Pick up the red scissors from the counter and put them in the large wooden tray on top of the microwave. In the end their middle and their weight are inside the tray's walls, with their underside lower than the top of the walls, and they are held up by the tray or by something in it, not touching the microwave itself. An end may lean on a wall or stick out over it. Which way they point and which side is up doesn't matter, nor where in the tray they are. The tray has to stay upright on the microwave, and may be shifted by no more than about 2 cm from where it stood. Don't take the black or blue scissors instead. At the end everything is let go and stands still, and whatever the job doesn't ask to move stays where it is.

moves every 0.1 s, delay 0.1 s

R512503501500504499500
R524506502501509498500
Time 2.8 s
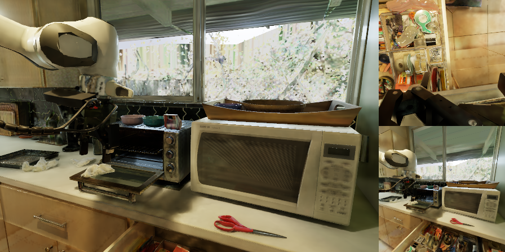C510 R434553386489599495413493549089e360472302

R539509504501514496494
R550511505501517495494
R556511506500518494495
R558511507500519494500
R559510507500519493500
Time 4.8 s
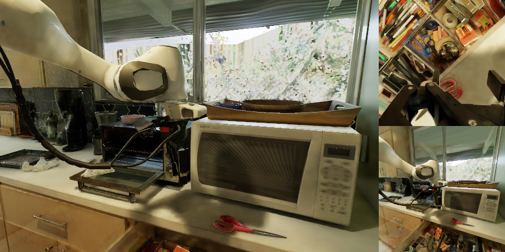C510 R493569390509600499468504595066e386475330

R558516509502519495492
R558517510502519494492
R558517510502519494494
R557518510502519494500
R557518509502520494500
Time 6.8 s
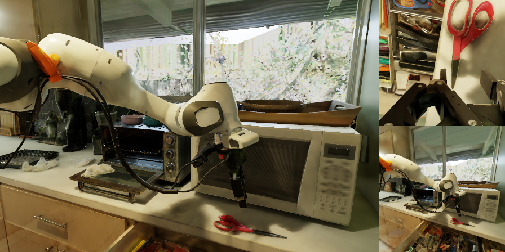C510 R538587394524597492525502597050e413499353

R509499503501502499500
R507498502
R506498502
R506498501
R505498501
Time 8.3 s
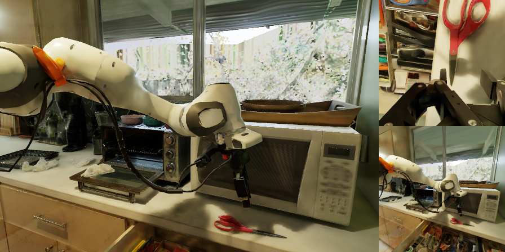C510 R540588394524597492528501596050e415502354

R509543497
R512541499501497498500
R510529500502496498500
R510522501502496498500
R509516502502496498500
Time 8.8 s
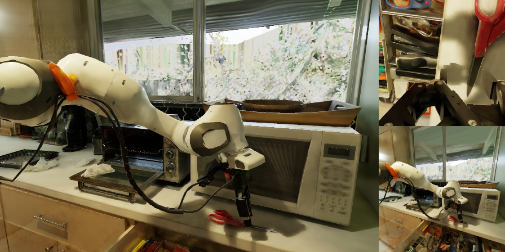C510 R542602393522597491529502596050e419507355

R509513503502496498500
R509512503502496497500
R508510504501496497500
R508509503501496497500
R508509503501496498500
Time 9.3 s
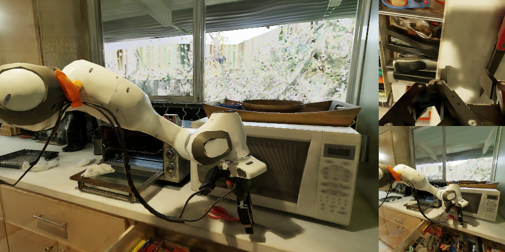C510 R543607392523597491529502596050e421510356

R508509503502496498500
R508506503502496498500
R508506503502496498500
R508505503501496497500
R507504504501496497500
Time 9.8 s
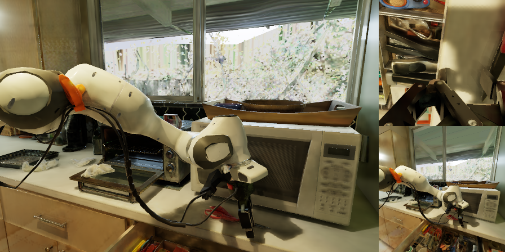C510 R544610392522597491529502596050e422511356

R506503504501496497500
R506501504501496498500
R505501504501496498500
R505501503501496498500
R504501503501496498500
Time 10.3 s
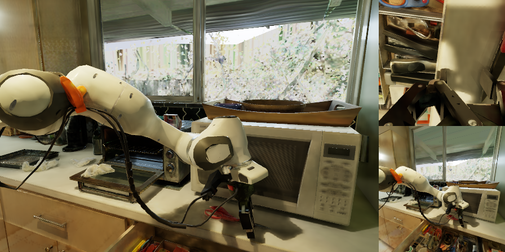C510 R544610392523597491529502596050e422512356

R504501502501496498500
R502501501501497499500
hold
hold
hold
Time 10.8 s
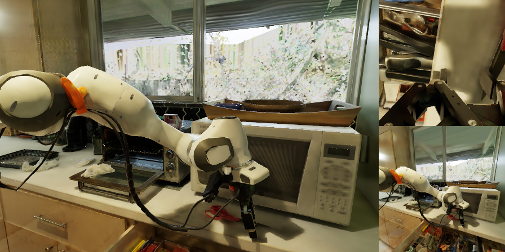C510 R546610393525597493525500597050e422512356

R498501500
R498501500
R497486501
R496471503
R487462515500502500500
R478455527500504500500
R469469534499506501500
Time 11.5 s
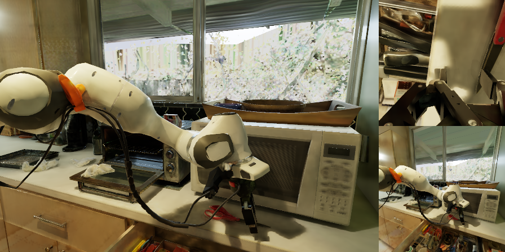C510 R546606395526596495525498597050e421511356

R466484534498508502500
R470497525497508502500
R481509509496507502500
R491513496495506501500
R499514489495505501500
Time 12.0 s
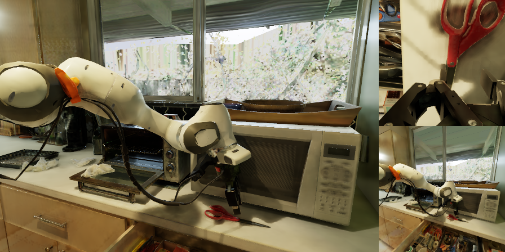C510 R537602409525597497527496596050e417509359

R502514488495505500500
R503511491496504499500
R504508494497504499500
R505506495497504498500
R506505495498504498500
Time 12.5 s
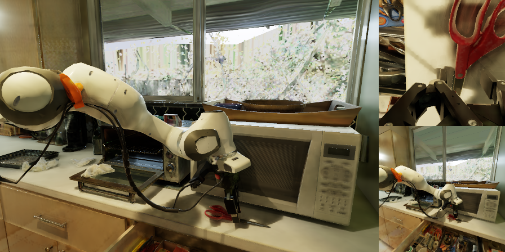C510 R536608407523597494528499596050e418511360

R507504496498504498500
R507504496498504498500
R507502497498504498500
R506499498498503498500
R506499498498503498500
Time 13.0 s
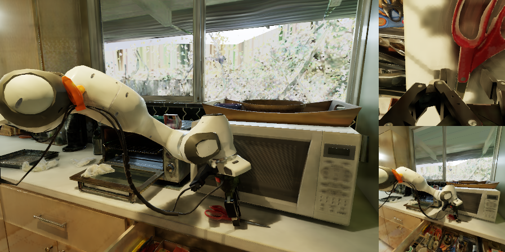C510 R537610407523597494529499596050e418512360

R506499498498503498500
R506499498498503498500
R506499498498503498500
R506499498498503498500
R505499498498502498500
R503499499
hold
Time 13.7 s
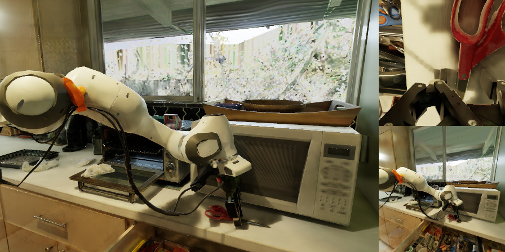C510 R538610406524597492531500595050e419512361

hold
hold
hold
hold
hold
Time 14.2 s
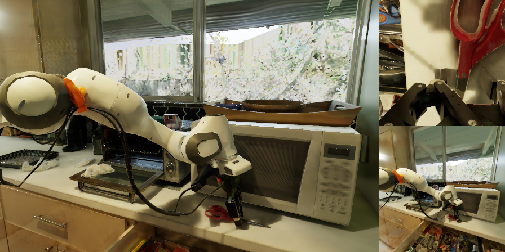C510 R538610406525597492531500595050e419513361

hold
hold
hold
R499500499500500501460
R499500499500500501460
R499500499500500501460
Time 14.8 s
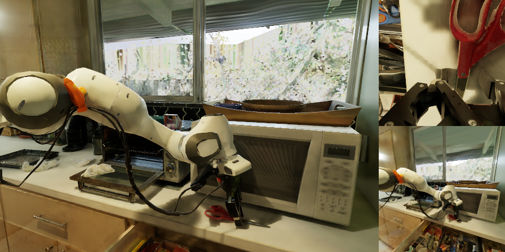C510 R539610406525596492531500595043e418513361

R498501499500500501462
R498502498500500501471
R497502498500500501480
R497502498500500501484
R497502498500500501485
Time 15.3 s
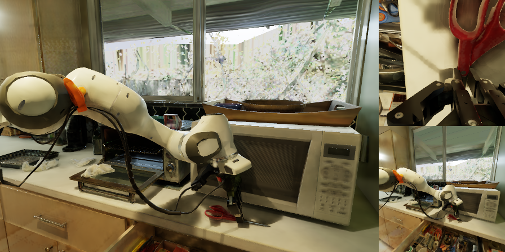C510 R539610406525596492531500595016e418512361

R497502498500500501485
R497502498
R497502498
R497502498
R497502498
R496491496
R495480493
R494457489
R494435488501501500490
R496417489505501498490
R497408492509501496490
R496430495508499496490
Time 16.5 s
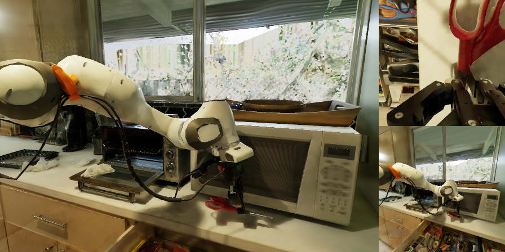C510 R539596402525597492534499594016e416507358

R496434496510499496490
R498435498512499496490
R502427499514499494490
R504418499516499493490
R504413499516499492490
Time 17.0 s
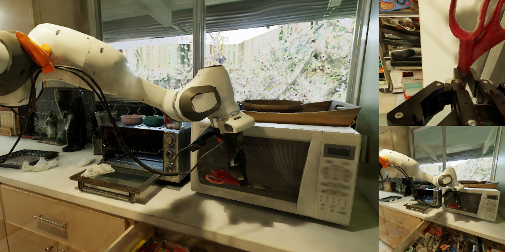C510 R539572400530596502537487592016e410496351

R504412500517500492490
R504413501517500492490
R505414502517499492490
R508415505517499491490
R512414509518500491490
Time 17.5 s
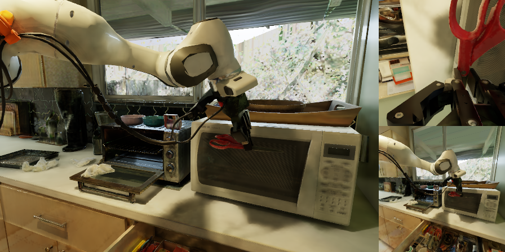C510 R541544399538591517538468587016e405487343

R518415519519500490490
R523417526520500489490
R529425536521500487490
R534433543522500486490
R538447547522501485490
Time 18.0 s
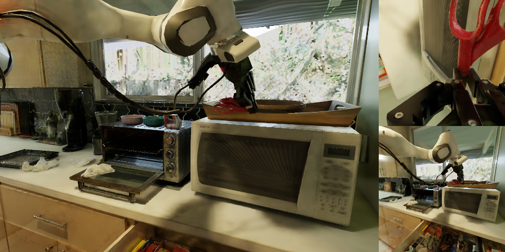C510 R545518404546581536536446576016e404485340

R541459548521501485490
R540469543518501486490
R539475541516501486490
R536477538514500487490
R533477535513500487490
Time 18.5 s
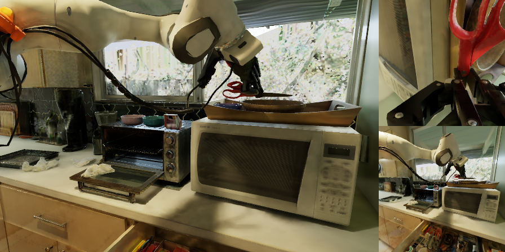C510 R554509419555566551531427561016e409490343

R529477531512500488490
R526477526510500489490
R521478518508500491490
R519479515507500491490
R517480513507500492490
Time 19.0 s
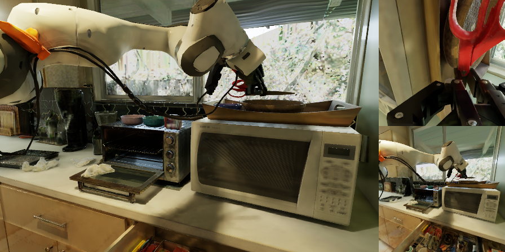C510 R560508428559557557526420553016e414496347

R516480513506500492490
R516481513506500492490
R516482513506500492490
R515482513506500492490
R514483511506500493490
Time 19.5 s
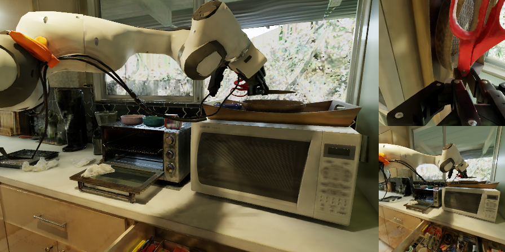C510 R562507431561554559525417550016e416499348

R512482508505500493490
R511482506505500494490
R510481504504500494490
R509481504504500494490
R508482504504500494490
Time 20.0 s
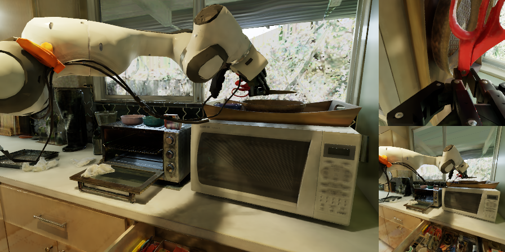C510 R563507433561552559524416549016e418502349

R507483504504500494490
R506486503503500495490
R505490502501500497490
R503495501
R502498501
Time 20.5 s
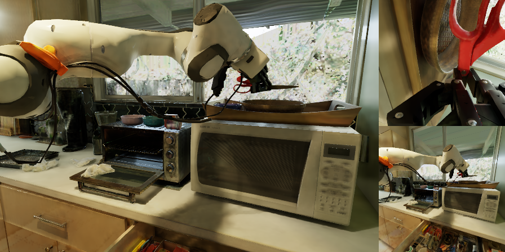C510 R565503434564547561520414546016e419503350

R500500500
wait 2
R498501499
R498501499
R498501499
R498501499
R498501499
R498501499
R498501499
R498501499
R498501499
R498501499
R498501499
R498501499
R506503503497500495490
R513506507495501489490
R521510511493502483490
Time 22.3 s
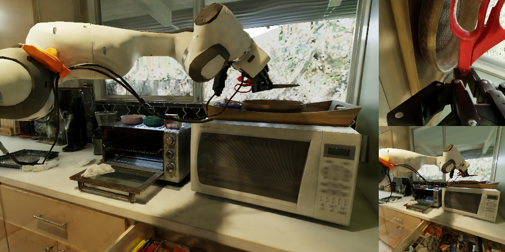C510 R566503434564547560518414547016e420505350

R529513514492503478490
R527518514493503480490
R522519513495502484490
R516513509498501489490
R511508506499501492490
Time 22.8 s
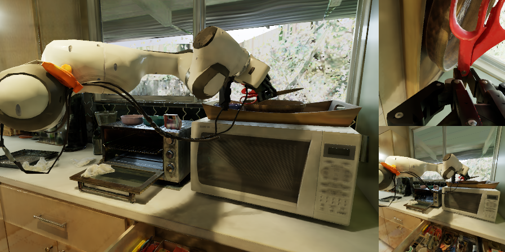C510 R571510437572542555506417555016e422510354

R508504504500501493490
R506503504501500493490
R505504504501500494490
R504505504501500495490
R504506502501501496490
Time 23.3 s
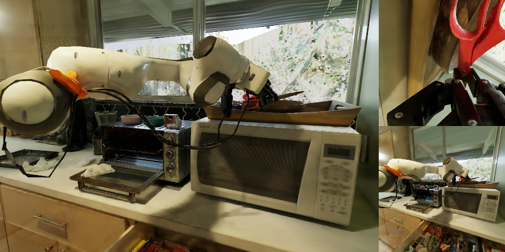C510 R573513438574540555503418557016e423512355

R503507502502501496490
R503508502502501496490
R502507503502500496490
R502504502502500496490
R502501502502500496490
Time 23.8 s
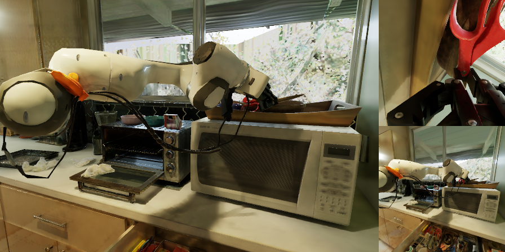C510 R573516438574539554502418557016e423513355

R503500501502501497490
R503499500502501497490
R503499500502501497490
R502500501502500497490
R502501501
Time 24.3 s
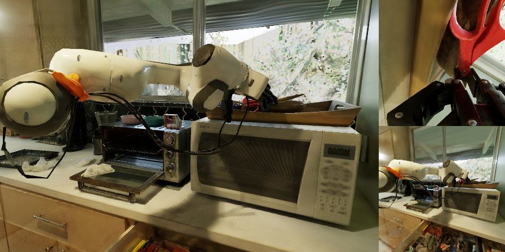C510 R573516438575537554500417556016e423513355

R502501500
R502500499
R501500499
R501499499
hold
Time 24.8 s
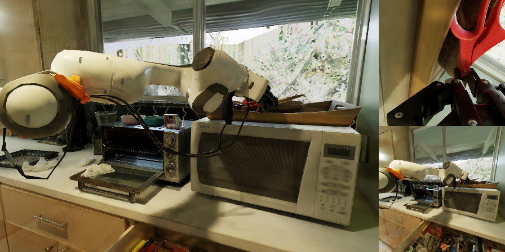C510 R573516438576536555499417556016e423513355

hold
hold
hold
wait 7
R499500500500500501517
R499500500500500501517
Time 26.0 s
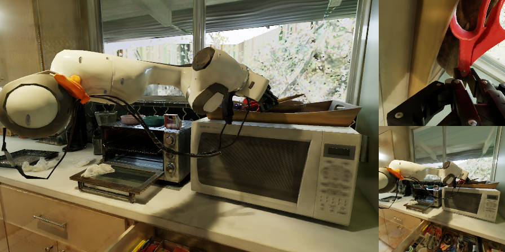C510 R573516438576536555499417555016e423513355

R499500500500500501517
R498500499500500501509
R494500495
R490498492
R479488485499500501506
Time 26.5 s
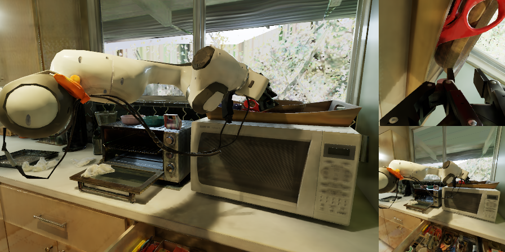C510 R573515438576535555499416555033e423512355

R469479478499500501506
R456466470498500502521
R446457465498500503516
R445459465498500503523
R446466467498500503516
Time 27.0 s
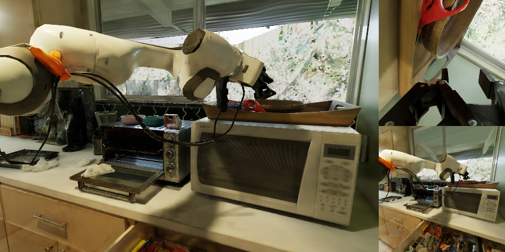C510 R567502432577532555497416554050e416501351

R458487475497500504508
R471503481497500504500
R482514487496501504500
R489517490496501503500
R492515492497501502500
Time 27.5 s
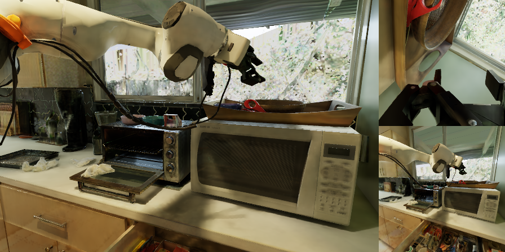C510 R556492426576533556498416553062e406488344

R493511493497501502500
R494507493
R495504495
R497502497
R499501499
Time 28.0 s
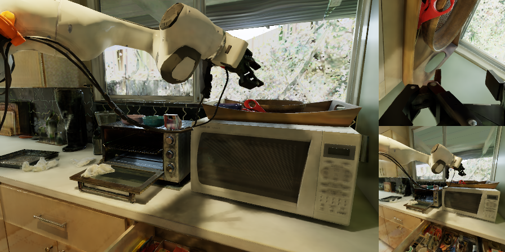C510 R555495425576536555499417556062e404487344

hold
R502500501
R502500502
R502500502
R502500502
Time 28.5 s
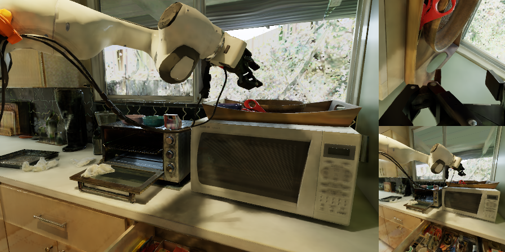C510 R554496424576537554500417556062e403486343

R502500501
R503500501
R503500501
R503500501
R503500501
R503500501
R503499501
R502498501
R502498501
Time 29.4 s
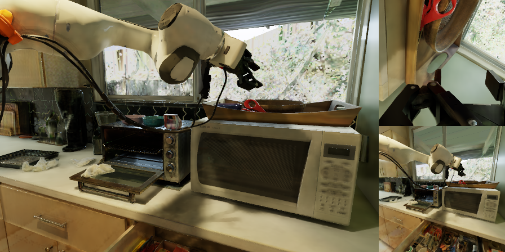C510 R554496424576537554500417556062e403486343

R502498501
R502498501
R501499500
hold
hold
hold
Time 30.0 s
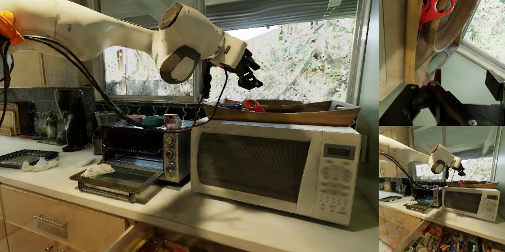C510 R554496425576536554500417556062e403487344

hold
hold
hold
hold
hold
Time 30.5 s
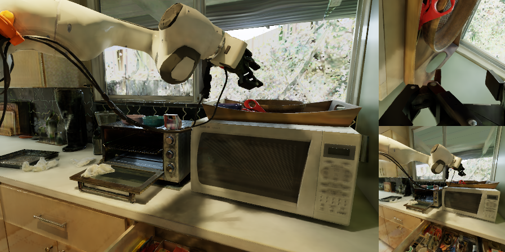C510 R555496425576536554500417556062e403487344

hold
hold
hold
hold
hold
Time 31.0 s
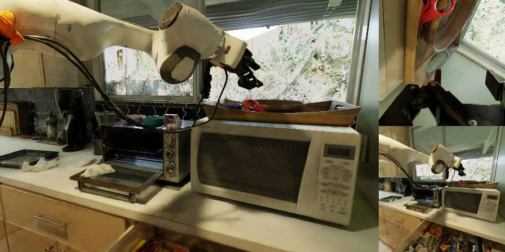C510 R555496425576536554500417556062e403487344

done
